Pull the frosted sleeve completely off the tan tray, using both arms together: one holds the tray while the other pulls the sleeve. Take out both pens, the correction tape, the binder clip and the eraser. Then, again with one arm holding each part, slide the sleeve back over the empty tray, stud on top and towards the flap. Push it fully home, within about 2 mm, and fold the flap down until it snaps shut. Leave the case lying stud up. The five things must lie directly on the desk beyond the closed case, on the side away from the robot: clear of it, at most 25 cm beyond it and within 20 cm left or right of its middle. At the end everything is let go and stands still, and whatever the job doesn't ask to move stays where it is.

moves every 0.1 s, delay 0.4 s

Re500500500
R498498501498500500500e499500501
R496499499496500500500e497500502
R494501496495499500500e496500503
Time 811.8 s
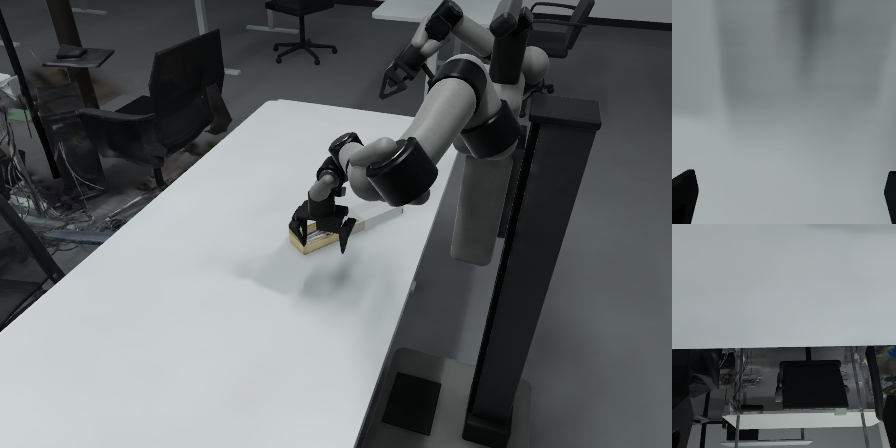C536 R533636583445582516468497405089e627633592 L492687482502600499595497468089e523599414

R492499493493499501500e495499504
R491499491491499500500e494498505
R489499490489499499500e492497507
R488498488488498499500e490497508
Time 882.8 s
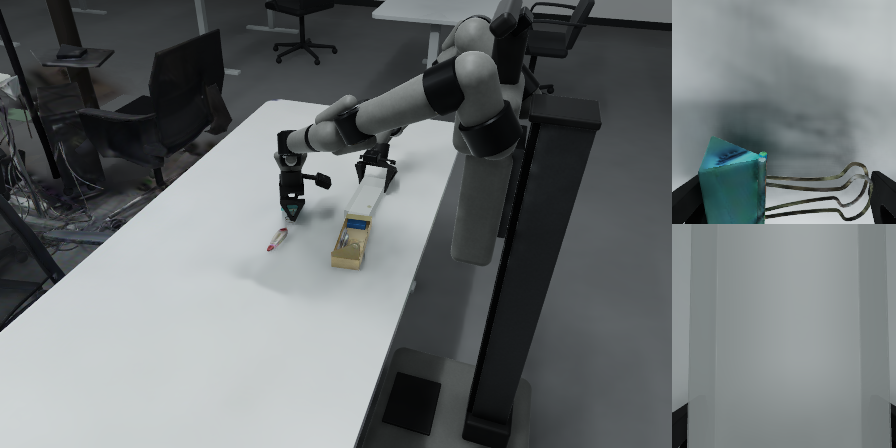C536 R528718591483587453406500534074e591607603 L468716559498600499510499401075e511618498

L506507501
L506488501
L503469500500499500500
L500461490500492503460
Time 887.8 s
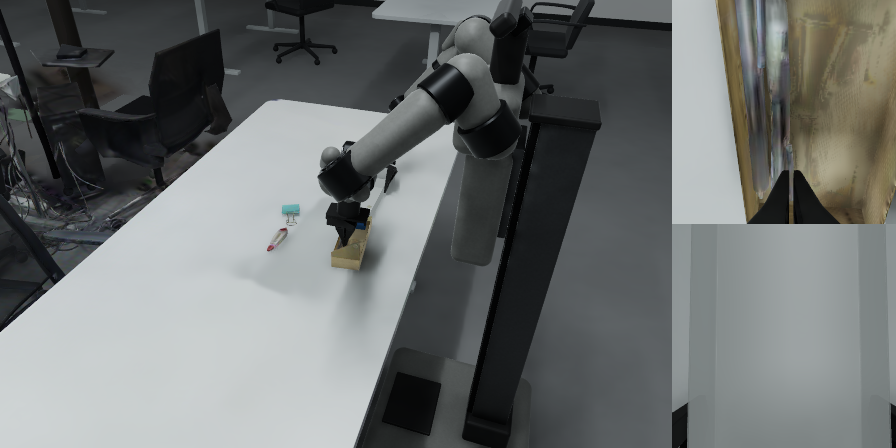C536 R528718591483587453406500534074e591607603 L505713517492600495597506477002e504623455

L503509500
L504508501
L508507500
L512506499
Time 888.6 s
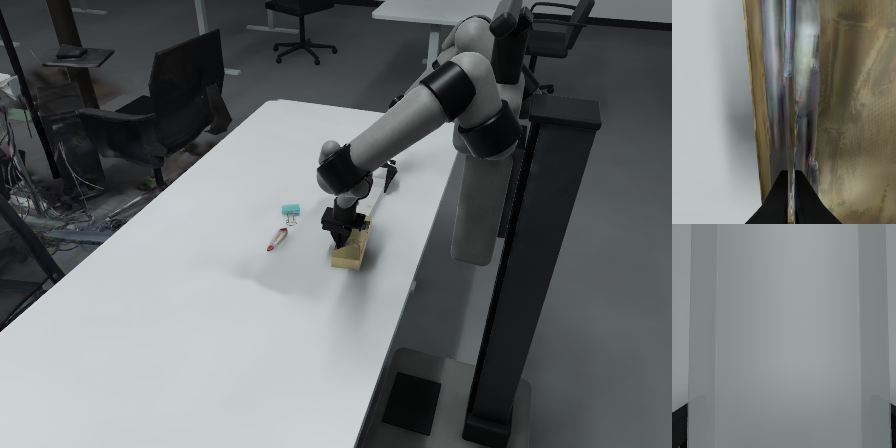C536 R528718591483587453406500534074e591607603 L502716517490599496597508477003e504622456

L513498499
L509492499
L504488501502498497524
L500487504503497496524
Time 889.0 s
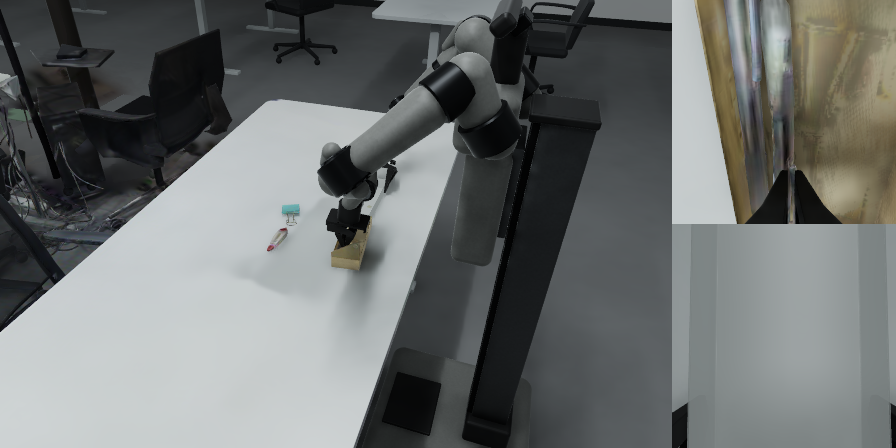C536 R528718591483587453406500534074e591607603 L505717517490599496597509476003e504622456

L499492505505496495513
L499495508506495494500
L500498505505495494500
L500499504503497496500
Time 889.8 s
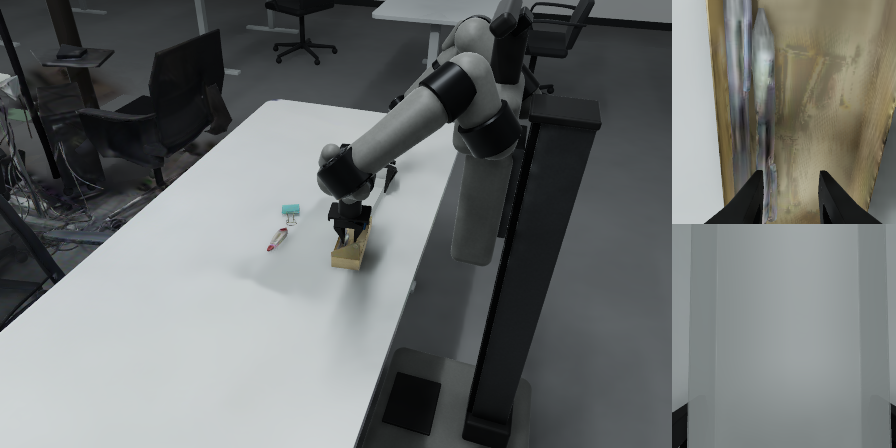C536 R528718591483587453406500534074e591607603 L508712519500600503598501482026e504621452

L502504500
L503503500
L503503500
L503503500
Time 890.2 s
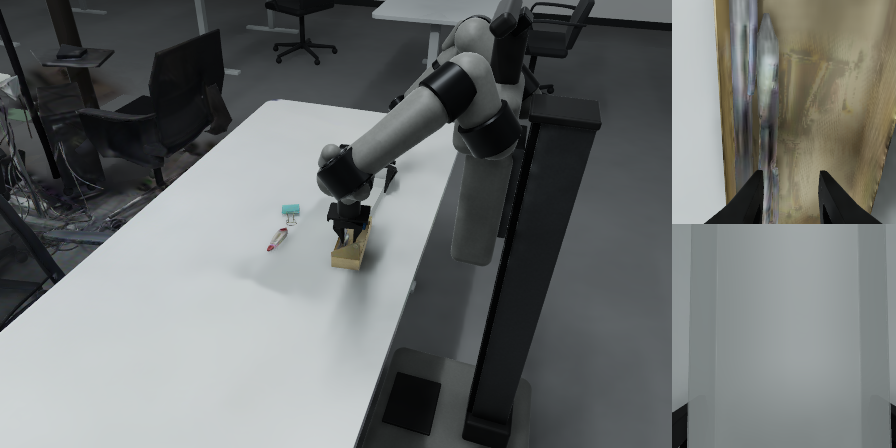C536 R528718591483587453406500534074e591607603 L507713520500600505599501483026e504621452

L503503500
L502502500
hold
hold
hold
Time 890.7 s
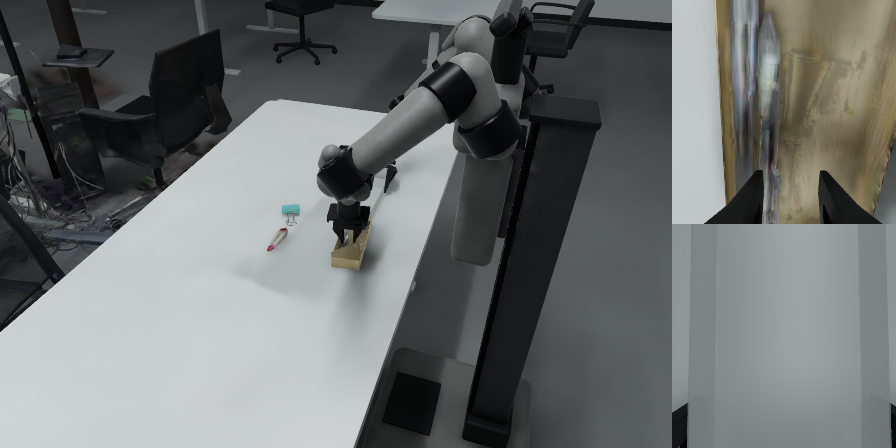C536 R528718591483587453406500534074e591607603 L508713520500600505599500484026e504621452

L500503500500501502500
L498505501501502505500
L498505500501502506500
L500506499500502505500
L501505500500501503500
L502504501
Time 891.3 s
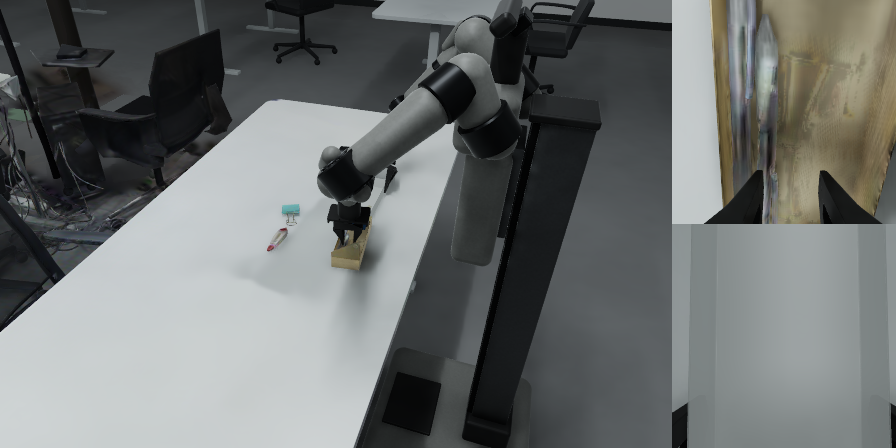C536 R528718591483587453406500534074e591607603 L507714520499600505599502483026e504622452

L501504499
L501504499e502508497
L502504500e502509497
L503505499
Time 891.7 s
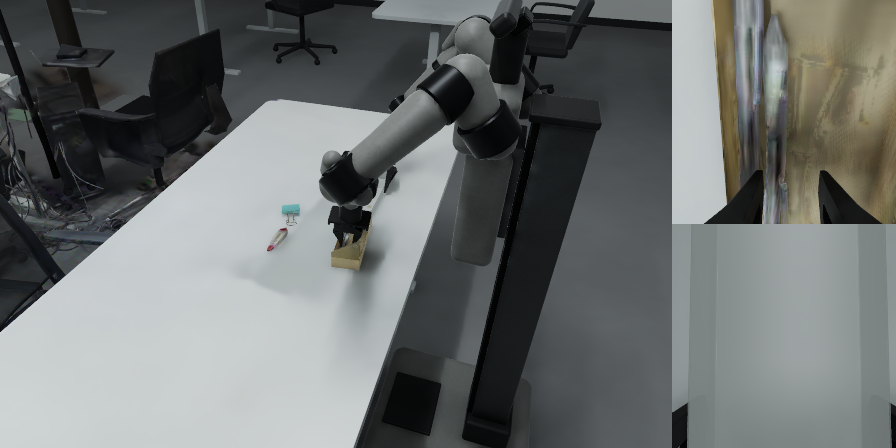C536 R528718591483587453406500534074e591607603 L507716520493600506598508482026e505624452

L504504499
L504504499
L504503498
L503503498
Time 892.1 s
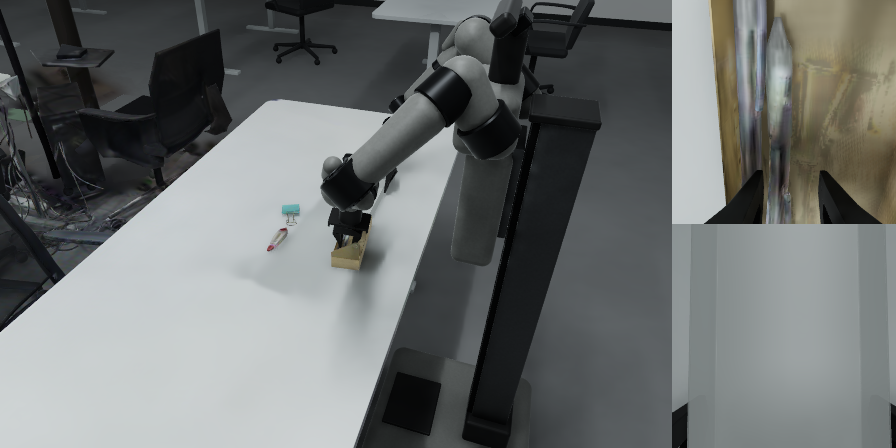C536 R528718591483587453406500534074e591607603 L506718520492599507598509482026e505626451

L502502498
hold
hold
hold
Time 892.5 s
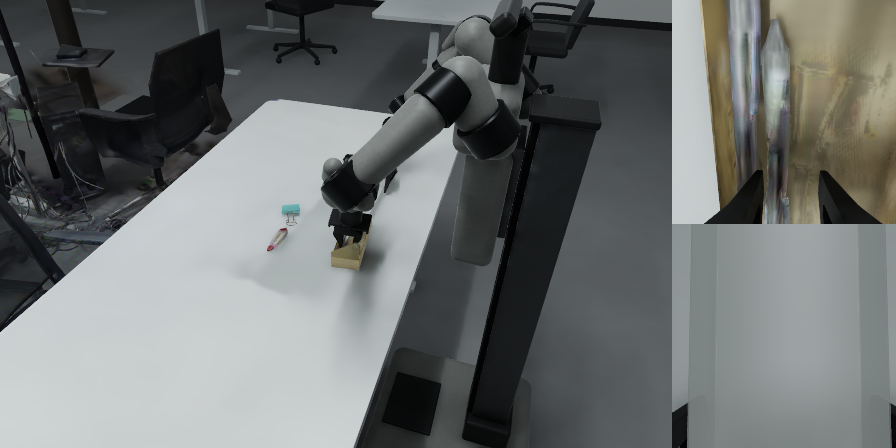C536 R528718591483587453406500534074e591607603 L507718520492599507598509482026e505627451

L500501500499501497492
L500502500499501494492
L498501500499500497477
L497501501500500500482
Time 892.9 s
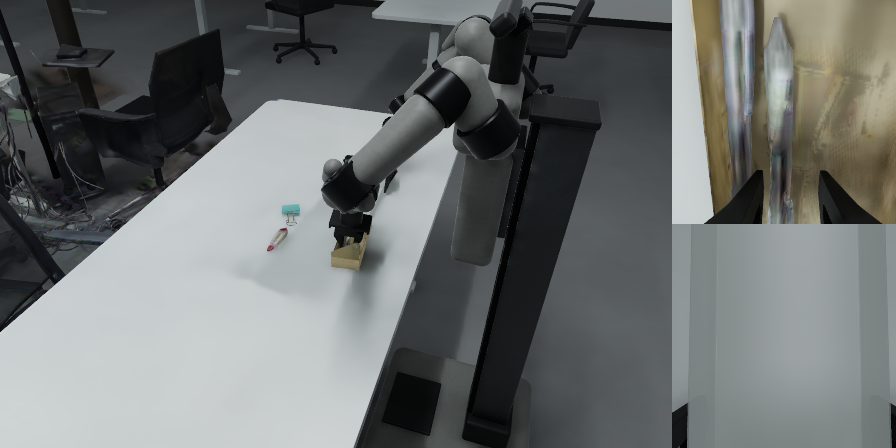C536 R528718591483587453406500534074e591607603 L507719520492599507598509482026e505627451

L496500500500500501489
L496500499500500501489
L495500499500500501489
L496494500
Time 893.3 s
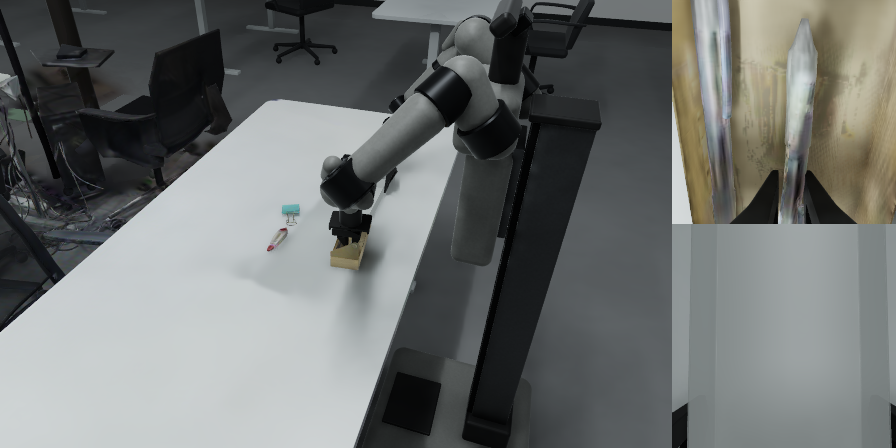C536 R528718591483587453406500534074e591607603 L508719520499600505598502481012e505626452

L497488502
L499483504
L498478505
L492473506
L493470506
L494479504
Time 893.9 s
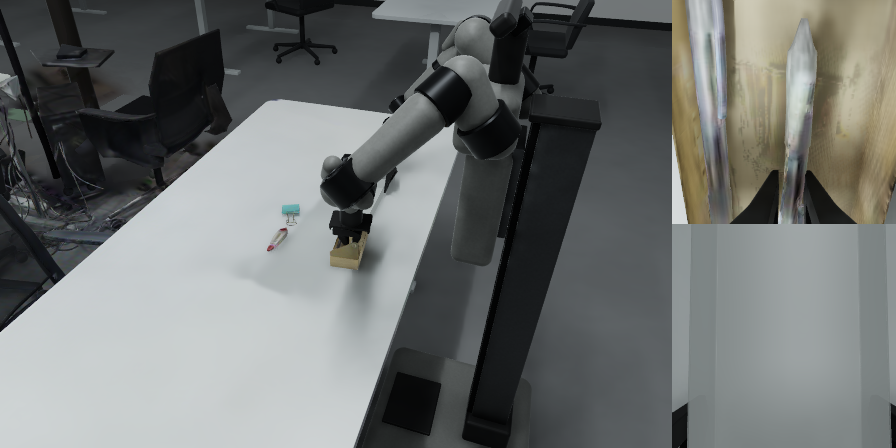C536 R528718591483587453406500534074e591607603 L510718520500600505598501481012e505626452

L494490502
L495496499
L495496499
L495496499
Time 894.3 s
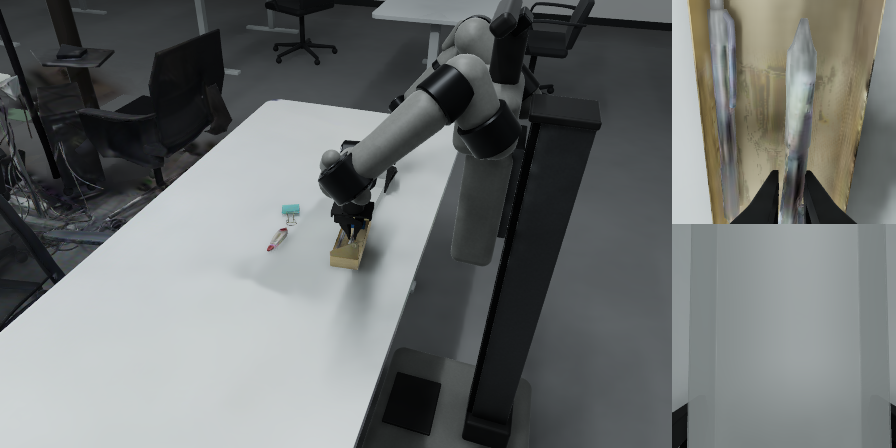C536 R528718591483587453406500534074e591607603 L510710523501600506598501481012e504624452

L495496499
L496497499
L498498500
hold
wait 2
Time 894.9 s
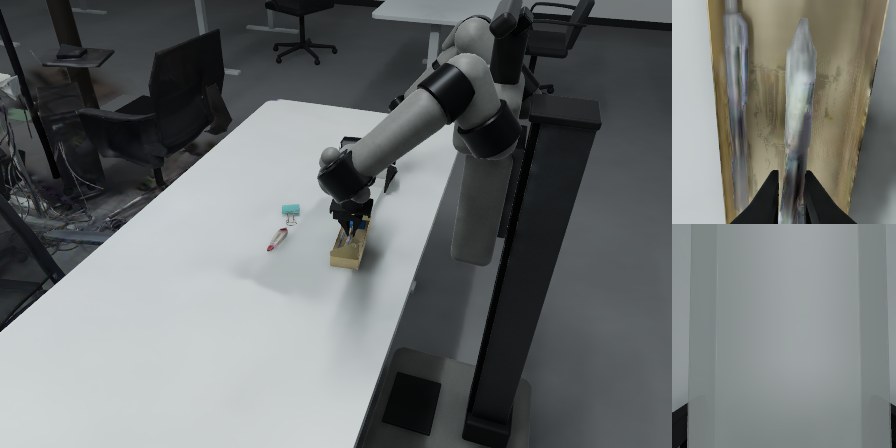C536 R528718591483587453406500534074e591607603 L509709523499600506598502481012e504622452

L485497503500502501490
L470494506500504500490
L459492508500505502490
L475494507501504501490
L479500507501504500490
L473506506500505500490
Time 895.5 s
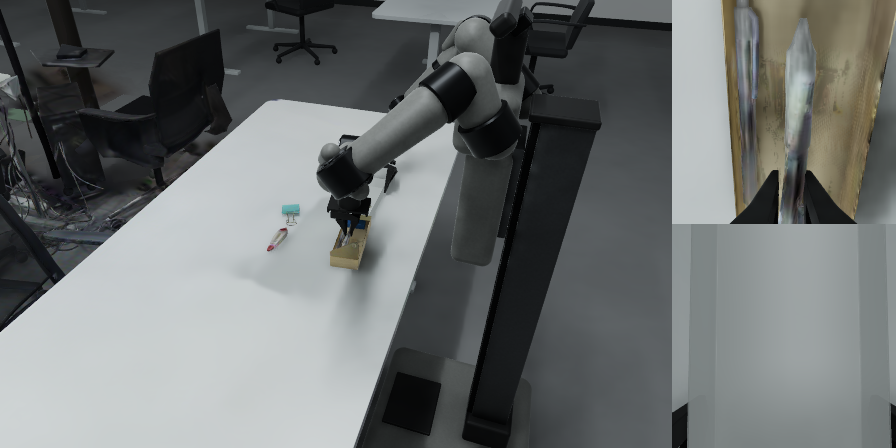C536 R528718591483587453406500534074e591607603 L505708523500600505598501480012e504620453

L462506506500505501490
L477502506500504501490
L480506506500504500490
L477512508500505499490
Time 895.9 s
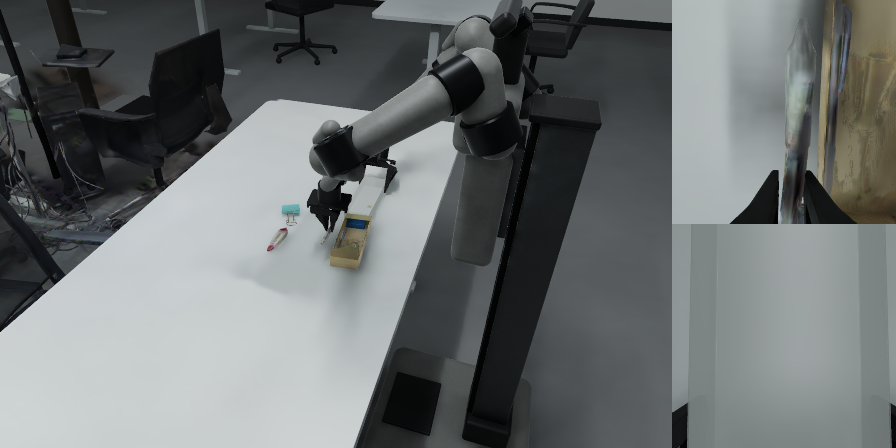C536 R528718591483587453406500534074e591607603 L493707525499600506597502476012e503612456

L466513507500505500490
L481508504500503500490
L493516505
L496526505500503499490
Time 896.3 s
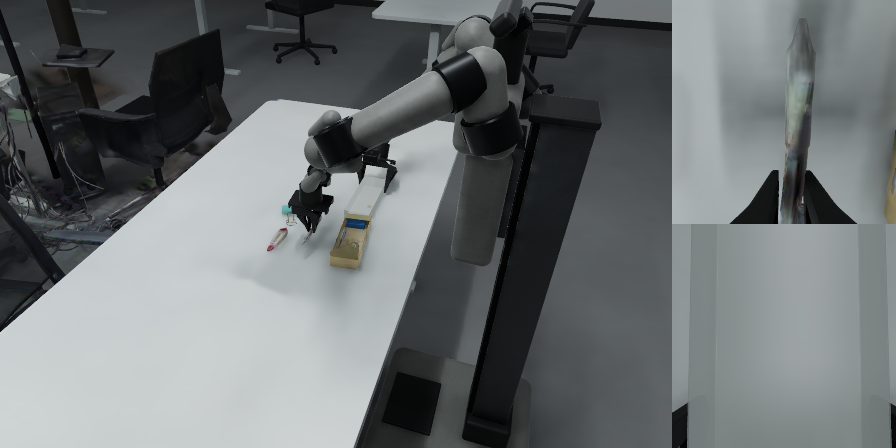C536 R528718591483587453406500534074e591607603 L482709527499600506596503471012e502610460

L498528502
L508525500500501497490
L510516502500501498514
L509510503500501498513
